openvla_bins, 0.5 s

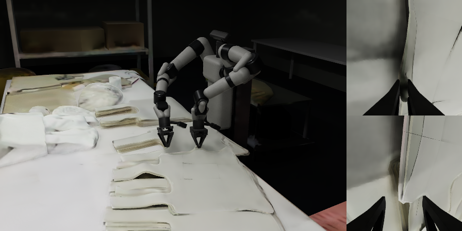R -33 144 1731, 10 99 -3, 22 -5 -97, 45. L 128 151 1748, 3 98 18, 23 17 -96, 8. Camera 820, 0 -94 -34

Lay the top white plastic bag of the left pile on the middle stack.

129 130 123 128 128 128 129 127 127 136 130 127 127 0
